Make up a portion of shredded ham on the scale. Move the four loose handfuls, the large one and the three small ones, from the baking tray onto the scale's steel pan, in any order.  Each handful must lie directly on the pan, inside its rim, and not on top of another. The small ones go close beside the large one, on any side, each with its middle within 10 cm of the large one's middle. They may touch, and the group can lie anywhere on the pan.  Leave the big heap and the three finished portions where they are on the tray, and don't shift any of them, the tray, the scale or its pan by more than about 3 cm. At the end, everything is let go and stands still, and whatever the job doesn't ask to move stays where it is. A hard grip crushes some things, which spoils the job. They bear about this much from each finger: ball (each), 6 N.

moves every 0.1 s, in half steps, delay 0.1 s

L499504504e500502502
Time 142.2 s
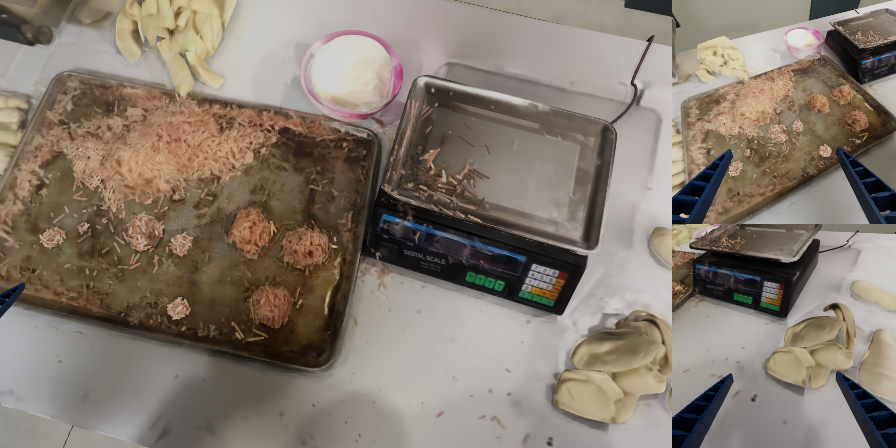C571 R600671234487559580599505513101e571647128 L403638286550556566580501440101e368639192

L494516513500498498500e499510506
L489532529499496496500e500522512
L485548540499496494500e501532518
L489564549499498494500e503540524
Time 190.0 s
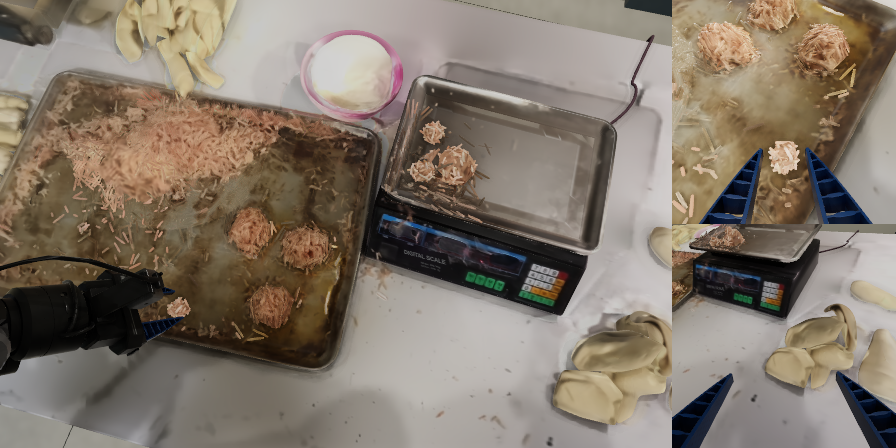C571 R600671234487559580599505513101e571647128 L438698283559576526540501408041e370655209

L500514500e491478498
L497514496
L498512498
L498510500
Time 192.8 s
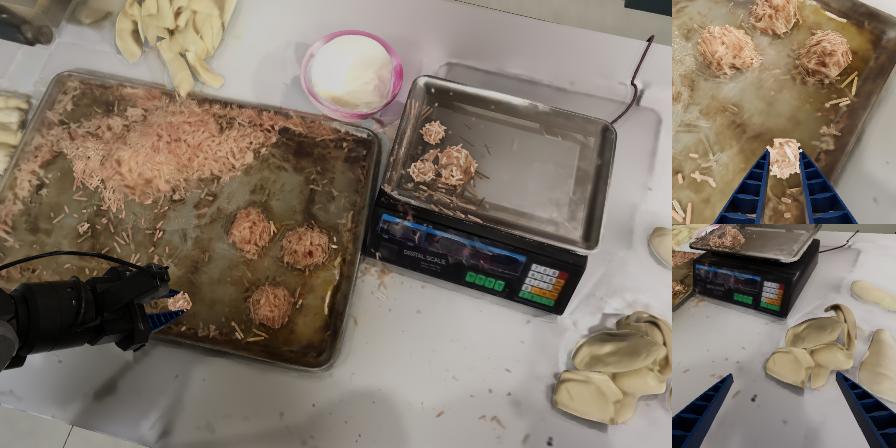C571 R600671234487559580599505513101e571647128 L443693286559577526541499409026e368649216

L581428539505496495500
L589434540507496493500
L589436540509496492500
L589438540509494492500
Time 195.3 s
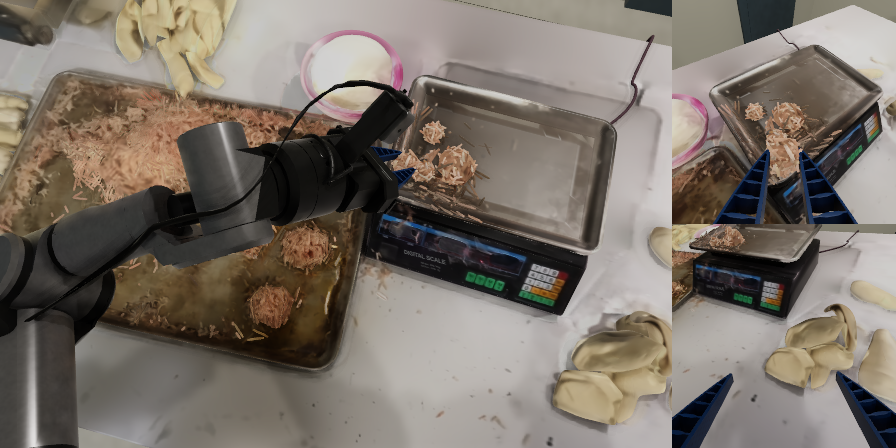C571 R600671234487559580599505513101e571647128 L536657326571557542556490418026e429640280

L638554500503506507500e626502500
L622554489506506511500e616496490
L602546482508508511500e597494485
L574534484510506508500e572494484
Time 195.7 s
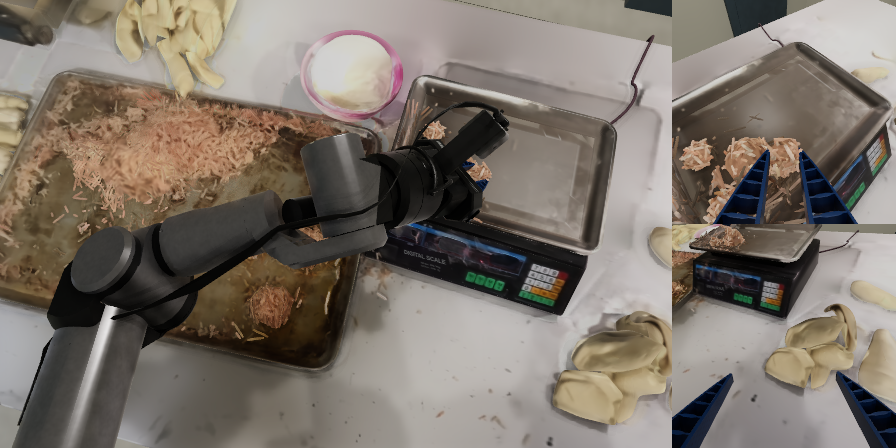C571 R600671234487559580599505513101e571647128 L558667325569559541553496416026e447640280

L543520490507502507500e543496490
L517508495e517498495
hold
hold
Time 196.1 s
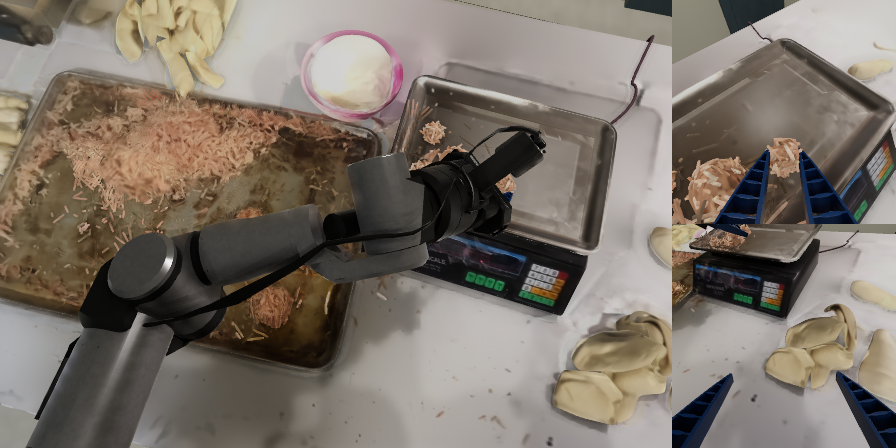C571 R600671234487559580599505513101e571647128 L563670324568560542553501415026e455640278

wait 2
L500504500
L500510500
L500514500
L500514500
L500512500
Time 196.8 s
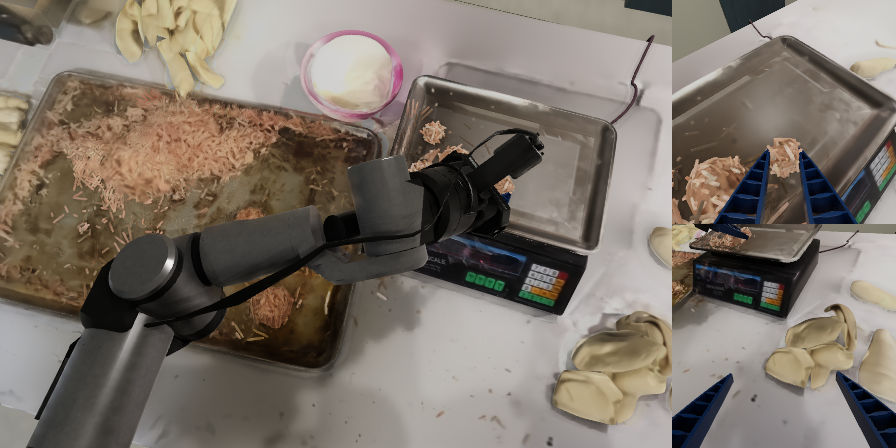C571 R600671234487559580599505513101e571647128 L563672324568560543553501415026e455640278

L500512498
L500512498
L502510498
L504508497
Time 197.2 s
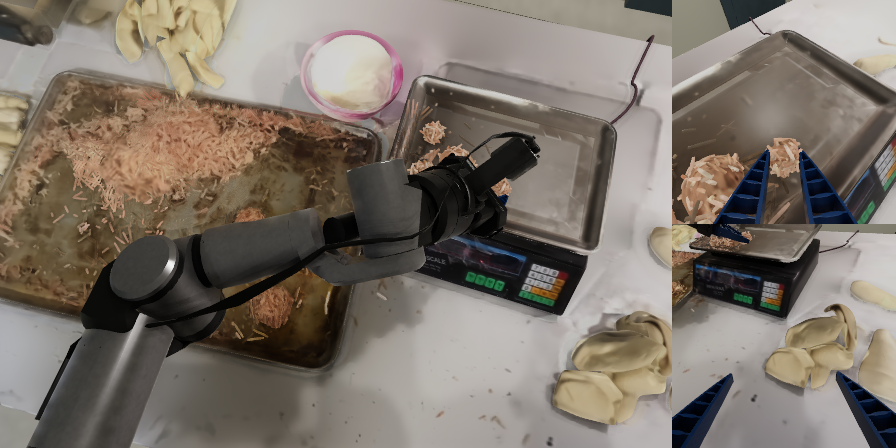C571 R600671234487559580599505513101e571647128 L563674324568560543553501415026e454642278

L502508498
L500510500
L500510500
L500510500e494494503
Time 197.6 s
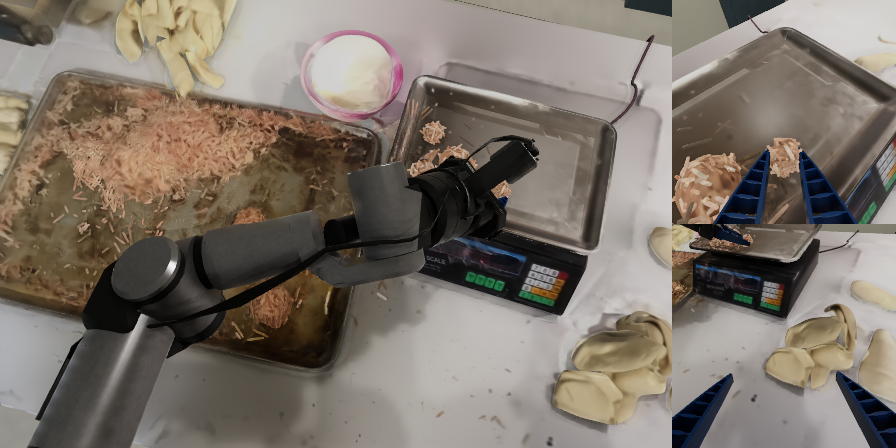C571 R600671234487559580599505513101e571647128 L563675324568560543553501415026e454642278

L500510500e494494503
L498508502
L500504500
hold
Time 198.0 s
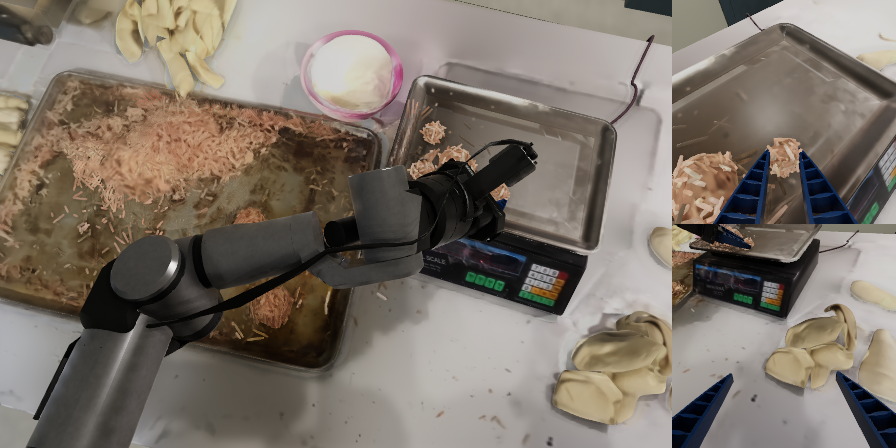C571 R600671234487559580599505513101e571647128 L563677324568560543553501415026e454642278

hold
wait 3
L500500500500502498514
L500498500500502498514
L496486501498500500508
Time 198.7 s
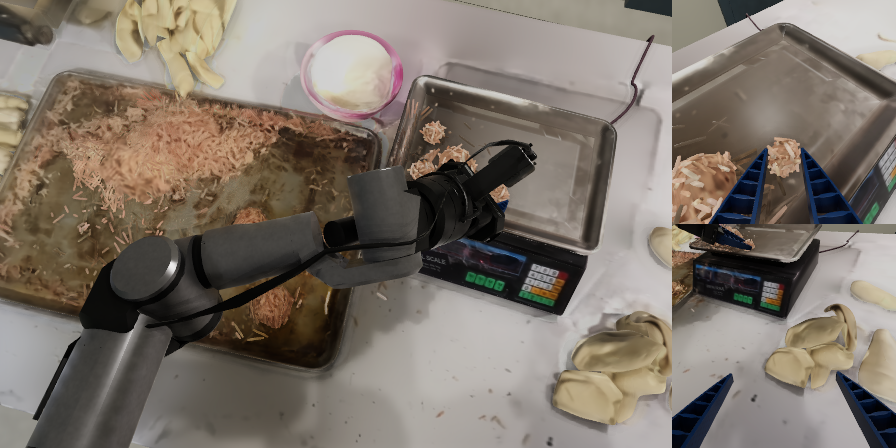C571 R600671234487559580599505513101e571647128 L563677324568560542552500415039e453641278

L498474498
L491454496
L484444489
L468430480502500498530
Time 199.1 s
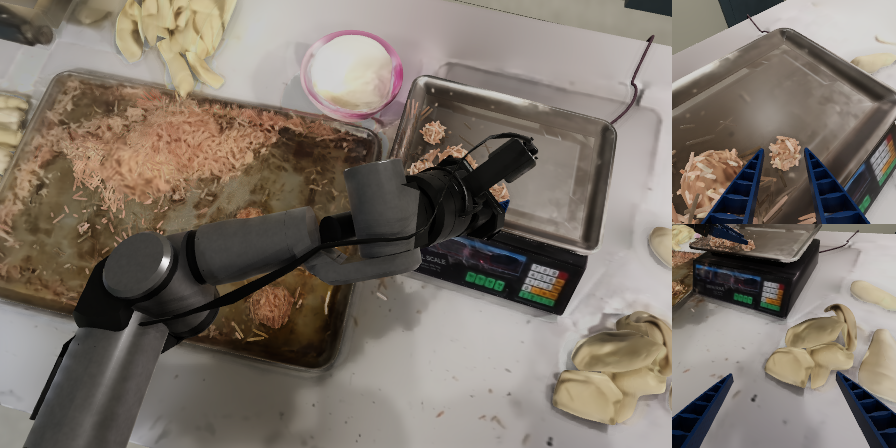C571 R600671234487559580599505513101e571647128 L561670322568561542553500415039e451638279

L454426472502500498530
L445432468502502500540
L442438464502502500533
L456454472500500498522
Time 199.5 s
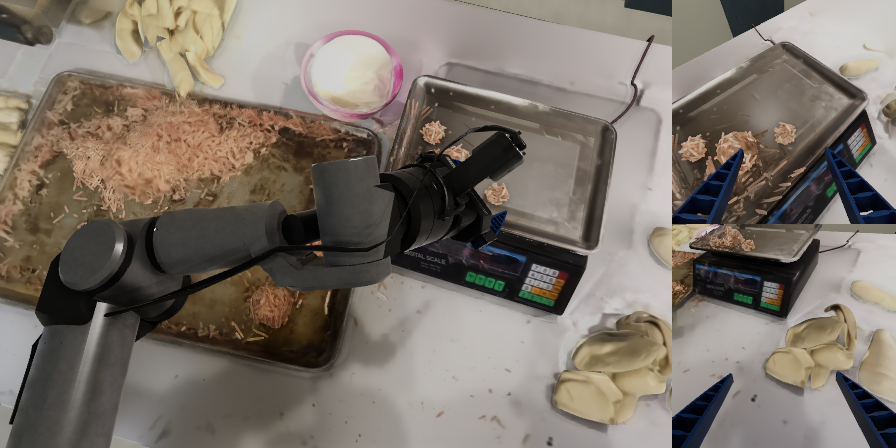C571 R600671234487559580599505513101e571647128 L550657316568561542552500415093e443634281

L470468481500500498507
L484486491
L495496497
hold
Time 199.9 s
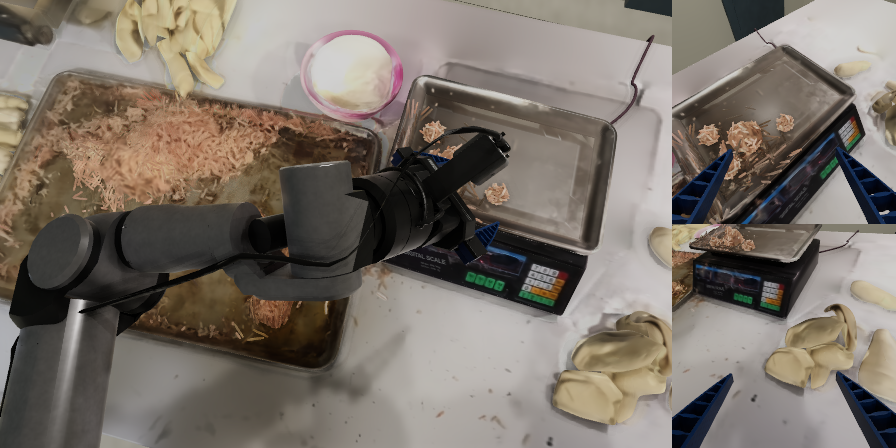C571 R600671234487559580599505513101e571647128 L546653313568560542553500415100e438632282

hold
hold
hold
hold
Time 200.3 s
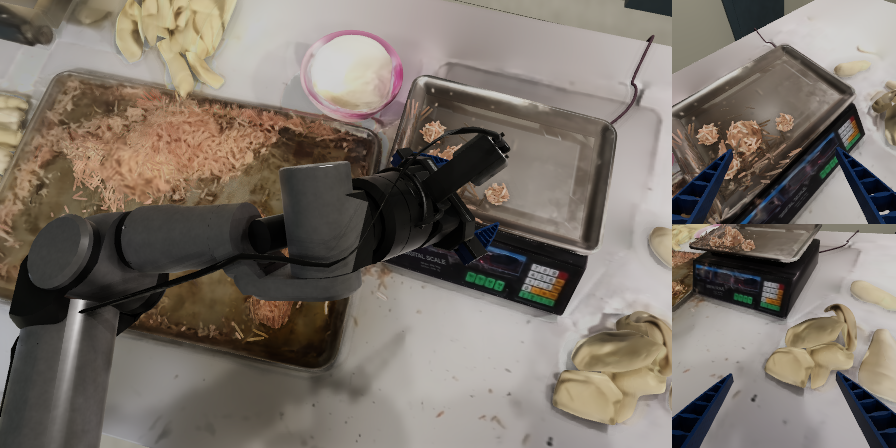C571 R600671234487559580599505513101e571647128 L546653313568560542553500415100e438632282

hold
hold
hold
hold
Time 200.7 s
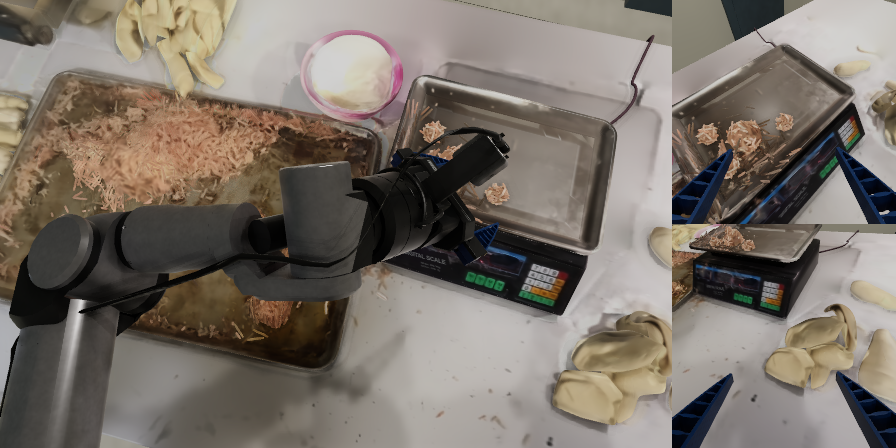C571 R600671234487559580599505513101e571647128 L546653313568560542553500415100e438632282

hold
hold
hold
hold
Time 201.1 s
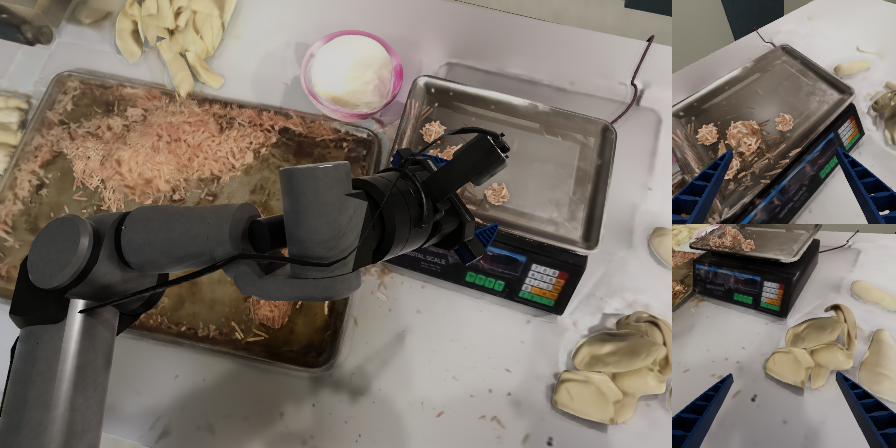C571 R600671234487559580599505513101e571647128 L546653313568560542553500415100e438632282

done
